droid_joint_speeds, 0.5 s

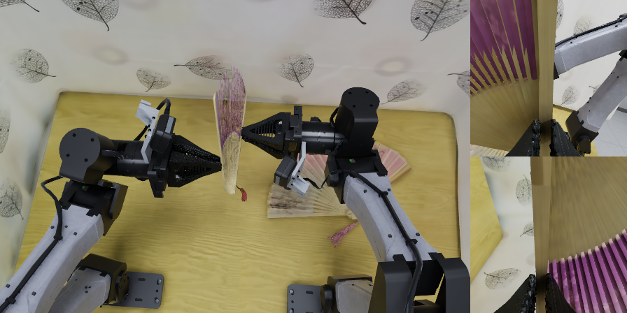R joints 7 78 40 23 -82 -98, 268 -26 245, 2 100 -5, 14 5 99, 10. L joints -11 57 29 43 79 -33, 186 24 305, -1 -100 5, -95 2 32, 10. Camera -16 -22 876, 35 2 -93, 7 -100 0

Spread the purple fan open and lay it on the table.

[-0.01, 0.07, 0.11, -0.25, 0.01, 0.05, 1.00, 0.01, -0.03, -0.02, 0.19, 0.01, 0.52, 1.00]
